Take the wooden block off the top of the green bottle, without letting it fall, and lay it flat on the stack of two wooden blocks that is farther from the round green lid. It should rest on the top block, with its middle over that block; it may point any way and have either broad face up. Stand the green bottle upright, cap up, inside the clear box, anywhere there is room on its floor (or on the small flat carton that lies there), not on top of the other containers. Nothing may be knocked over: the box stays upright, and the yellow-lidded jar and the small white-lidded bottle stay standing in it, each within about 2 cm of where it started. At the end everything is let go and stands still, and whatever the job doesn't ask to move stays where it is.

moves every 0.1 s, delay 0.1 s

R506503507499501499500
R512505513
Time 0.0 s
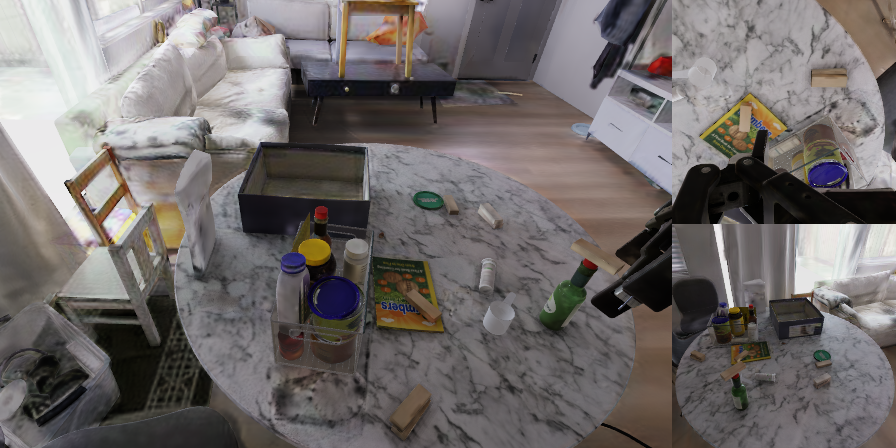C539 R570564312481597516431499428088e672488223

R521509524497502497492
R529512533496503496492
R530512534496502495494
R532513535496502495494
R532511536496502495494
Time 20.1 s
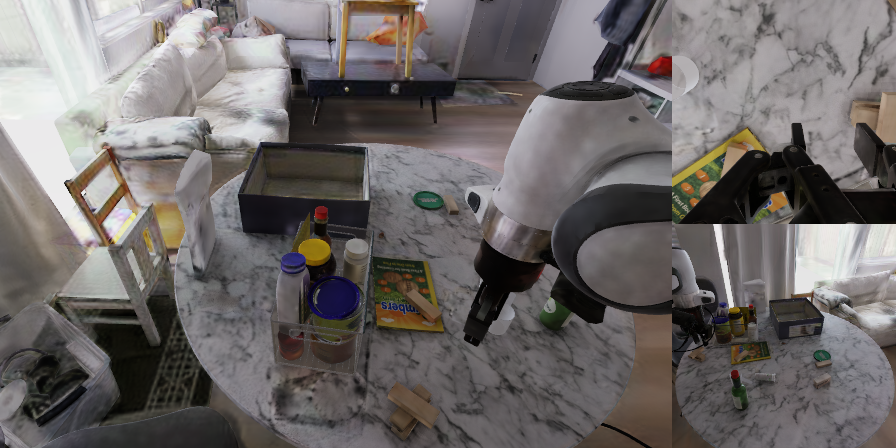C539 R561610334501600499441499419042e631480265

R535478510501501501504
R536478510
R541476513
R534480510
R535479511
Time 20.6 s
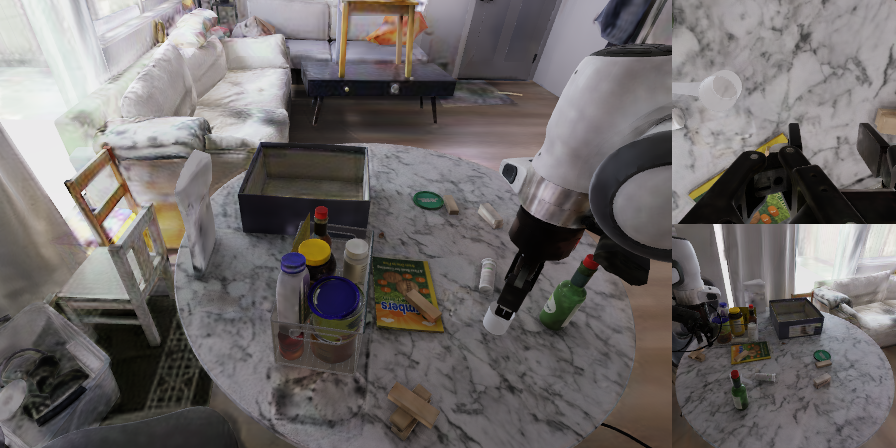C539 R572603341501600498440499420046e637479261

R536479511
R540477514
R533482510
R535482512
R537482514502499500500
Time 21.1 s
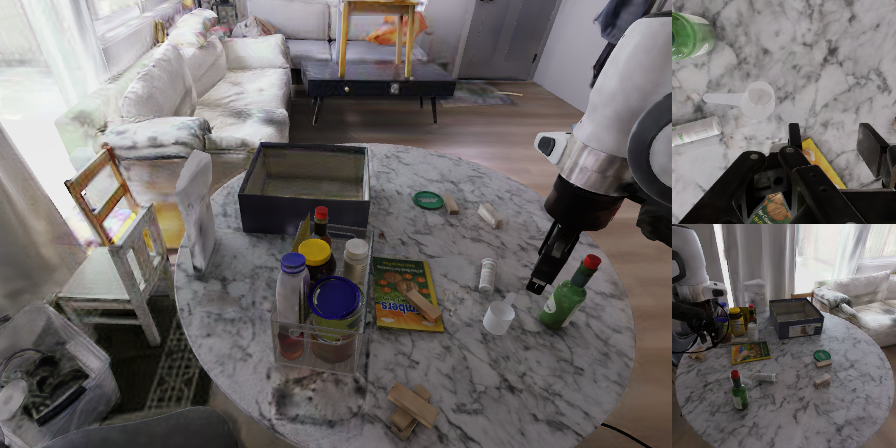C539 R583597346499600498440498420046e642478258

R543481518502498500500
R535484515502498499500
R538487517502495499500
R539490518502492498500
R544492522502489498500
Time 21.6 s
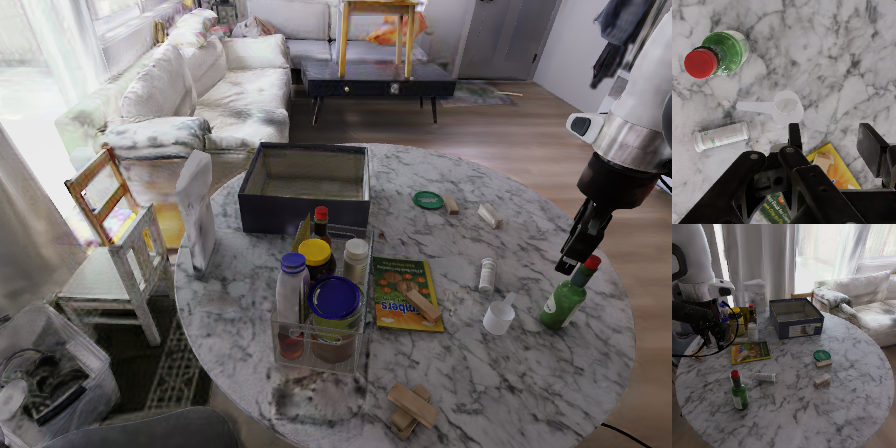C539 R594593352498600498443497418046e645478256

R536493518502492498500
R534496517502492498500
R531498516502491498500
R530500516502491498500
R529501516502492498500
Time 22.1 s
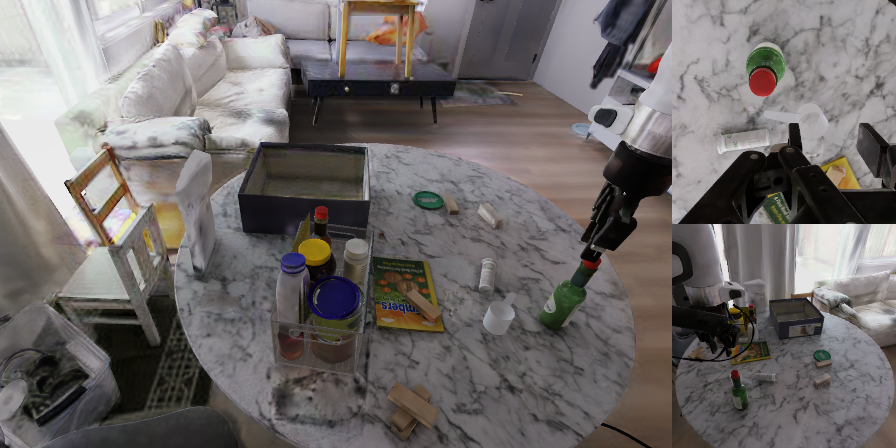C539 R606592358498600498453498412046e647478257

R524502514502494498500
R520504513502496498500
R516506512502497497500
R514507511502498497500
R513508512502499498500
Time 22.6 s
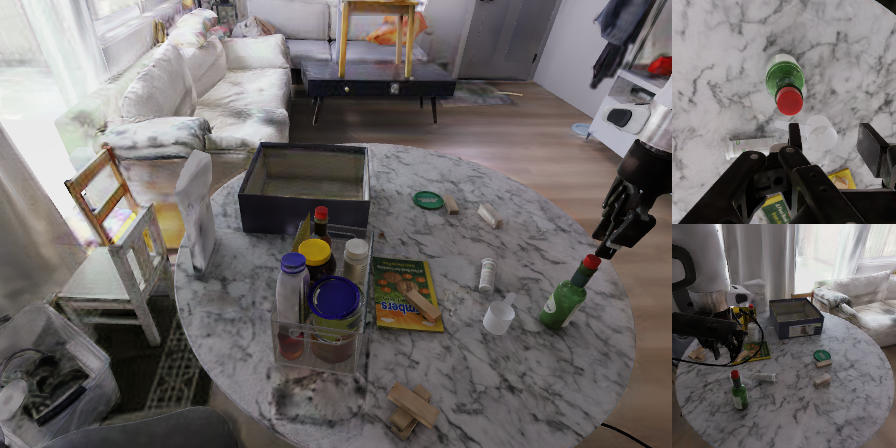C539 R611593360498600498458497409046e647478258

R513508512502500498500
R513508513503500498500
R511506513503500498500
R509504512503500498500
R507503511503500499500
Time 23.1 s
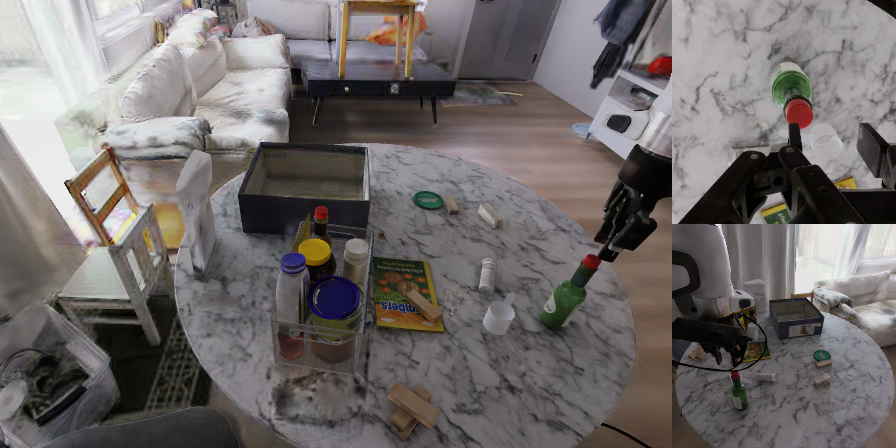C539 R614595361499600497458496409046e647478260

R506502510504500499500
R505501509504500499500
R505501509503500499500
R505501508503500499500
R505502507503500499500
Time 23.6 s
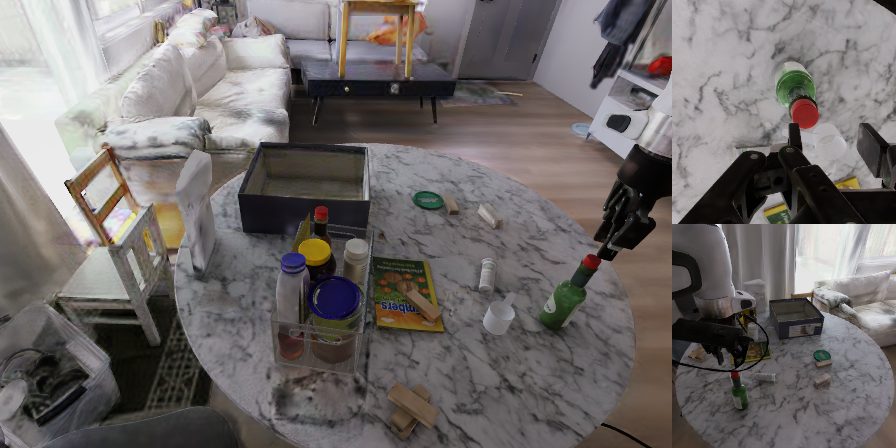C539 R614595362499600498458497409046e646478260

R503501504
hold
hold
R498501498
R499501498
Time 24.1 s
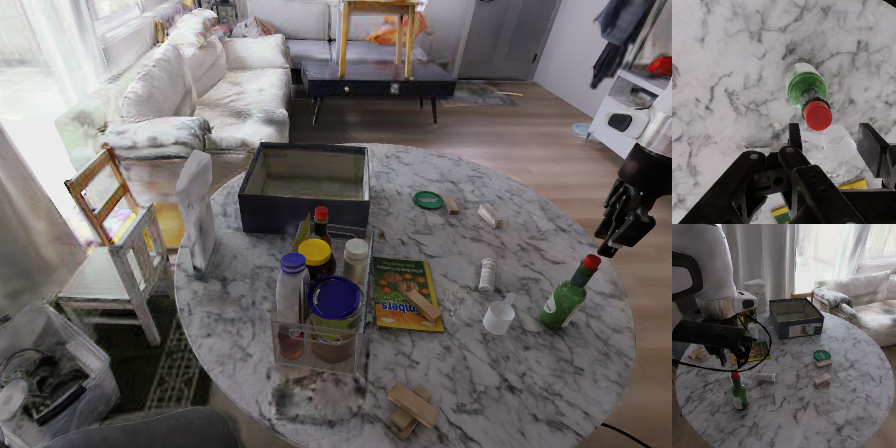C539 R615595364500600500459500409046e647478261

R500501498
R500501498
hold
hold
hold
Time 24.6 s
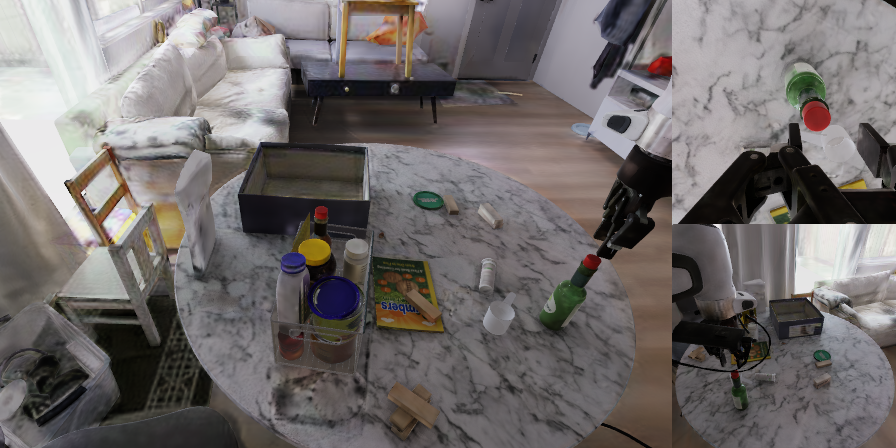C539 R615596364499600500458500409046e647478261

hold
hold
R501507500
R501514500
R502519500
